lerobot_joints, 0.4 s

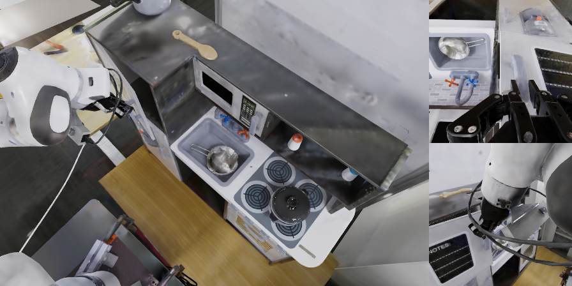R joints 2 -24 31 -146 -4 147 37, 445 245 291, 46 -1 -89, 2 100 0, 21. Camera 272 -244 952, 34 29 -89, 65 -76 0
{"j1.pos": 1.6, "j2.pos": -24.3, "j3.pos": 31.3, "j4.pos": -146.2, "j5.pos": -4.0, "j6.pos": 147.1, "j7.pos": 36.9, "grip.pos": 23}

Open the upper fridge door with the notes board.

{"j1.pos": 0.7, "j2.pos": -28.9, "j3.pos": 38.2, "j4.pos": -146.6, "j5.pos": -4.1, "j6.pos": 141.3, "j7.pos": 50.9, "grip.pos": 50}
